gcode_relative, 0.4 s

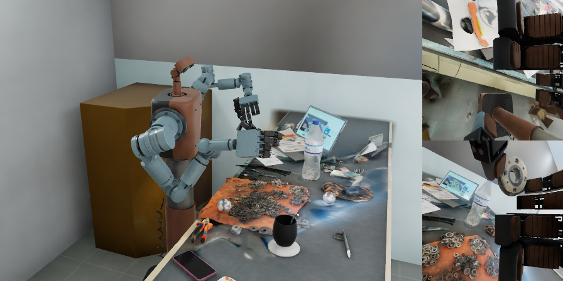R 453 -246 280, 46 83 -31, -85 52 14, 37, tips -68 -72 107, -83 -130 117, -52 -123 110, -14 -82 62, 5 -92 53. L 289 413 141, 12 6 -99, 47 -88 0, 82, tips -75 65 113, -92 160 115, -68 171 112, -12 83 61, 8 92 54. Base. Head -6 49. Camera 499 -1856 850, -17 92 -34, 98 18 0

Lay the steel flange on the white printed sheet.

T1 G91 G1 X0.0 Y0.0 Z0.0 A0.0 B0.0 C0.0 S34.1
T2 G91 G1 X0.0 Y0.0 Z0.0 A0.0 B0.0 C0.0 S83.8
M100 (base) -7.2 17.4 2.2
